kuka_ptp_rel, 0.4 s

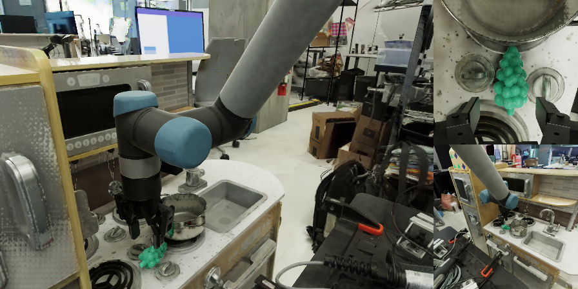R joints -182 -41 96 -145 -90 73, 648 114 78, 0 0 -100, -97 -25 0, 53. Camera 213 393 478, 61 -70 -36, -75 -66 2

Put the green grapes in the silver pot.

PTP_REL {A1 0.05, A2 0.11, A3 0.03, A4 -0.11, A5 0.00, A6 0.48}
GRIP(53.0)
